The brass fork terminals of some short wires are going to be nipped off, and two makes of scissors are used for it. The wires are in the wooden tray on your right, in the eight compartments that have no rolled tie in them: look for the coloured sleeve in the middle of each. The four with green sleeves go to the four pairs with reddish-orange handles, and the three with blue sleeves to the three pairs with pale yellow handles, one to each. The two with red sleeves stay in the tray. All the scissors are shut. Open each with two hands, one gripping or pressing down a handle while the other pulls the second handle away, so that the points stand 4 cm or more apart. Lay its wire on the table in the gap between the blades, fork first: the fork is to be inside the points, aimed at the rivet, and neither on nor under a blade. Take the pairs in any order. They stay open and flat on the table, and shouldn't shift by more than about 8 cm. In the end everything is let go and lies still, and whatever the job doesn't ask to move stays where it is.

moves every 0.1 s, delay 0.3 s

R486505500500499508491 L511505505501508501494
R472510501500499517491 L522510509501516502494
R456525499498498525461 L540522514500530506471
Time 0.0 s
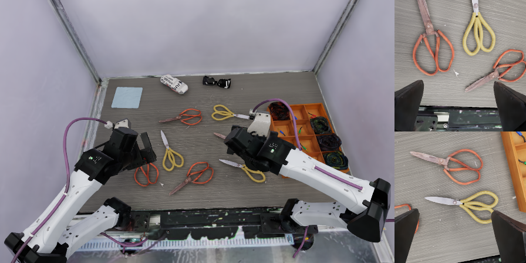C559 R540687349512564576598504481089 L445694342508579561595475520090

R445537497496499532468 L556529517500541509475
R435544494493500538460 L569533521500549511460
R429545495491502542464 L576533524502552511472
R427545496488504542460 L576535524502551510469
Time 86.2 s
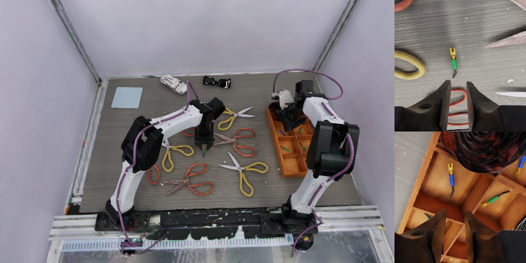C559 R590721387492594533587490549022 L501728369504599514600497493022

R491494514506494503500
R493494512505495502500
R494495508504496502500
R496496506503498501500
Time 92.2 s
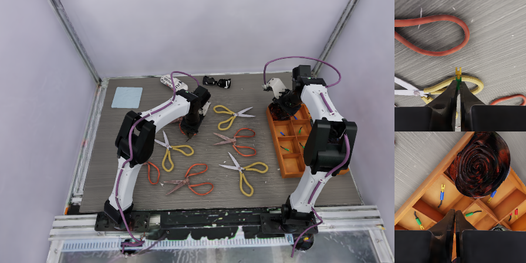C559 R584708397483592536567484572000 L486727383504599516589504455005

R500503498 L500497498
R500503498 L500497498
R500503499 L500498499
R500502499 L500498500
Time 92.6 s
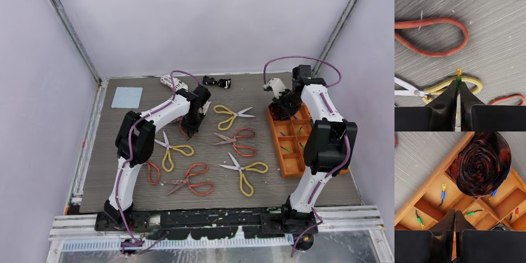C559 R584708396483592535568485572000 L487726383505599517589503455005

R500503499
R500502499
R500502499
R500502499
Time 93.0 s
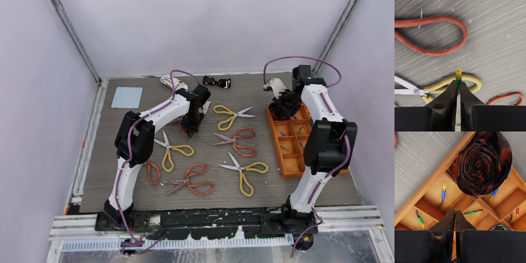C559 R584708396483592535568485572000 L487725383505598517589503455005

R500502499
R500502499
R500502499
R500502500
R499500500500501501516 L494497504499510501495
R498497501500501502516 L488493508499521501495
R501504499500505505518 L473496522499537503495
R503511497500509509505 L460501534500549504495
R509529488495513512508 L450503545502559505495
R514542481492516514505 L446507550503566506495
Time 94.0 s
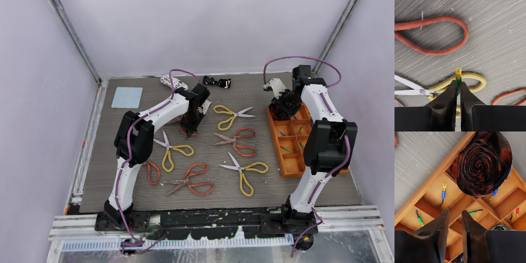C559 R584708396483592535568485572015 L485724384506599515584503446006

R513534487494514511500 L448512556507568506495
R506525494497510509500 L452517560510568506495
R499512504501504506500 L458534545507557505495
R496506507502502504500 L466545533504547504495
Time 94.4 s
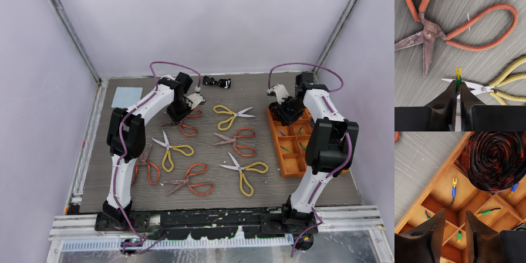C559 R587716390480593530576496565023 L469720398511598516549509413006

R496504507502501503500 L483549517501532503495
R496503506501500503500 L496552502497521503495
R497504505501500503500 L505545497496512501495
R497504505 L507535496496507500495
